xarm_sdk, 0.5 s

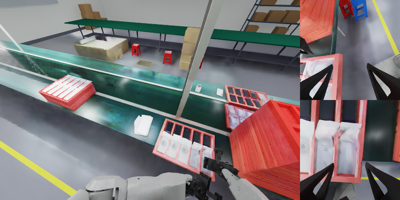R 318 -358 82, 38 -14 -91, -34 -94 1, 82. L 195 -299 58, -2 -75 -67, -83 38 -41, 89. Base. Camera 157 59 881, 69 0 -72, 0 -100 0
right.set_servo_cartesian([318.3, -358.4, 81.5, 179.6, -23.9, -19.4])
right.set_gripper_position(774)
left.set_servo_cartesian([195.2, -298.7, 57.8, -148.6, -38.8, -135.5])
left.set_gripper_position(842)
base.move(0.0, 0.0, 0.0)

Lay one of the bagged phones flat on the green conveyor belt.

right.set_servo_cartesian([318.2, -358.6, 81.5, 179.6, -23.8, -19.4])
right.set_gripper_position(772)
left.set_servo_cartesian([195.4, -298.7, 57.8, -148.5, -38.7, -135.6])
left.set_gripper_position(840)
base.move(19.2, -16.6, 1.4)
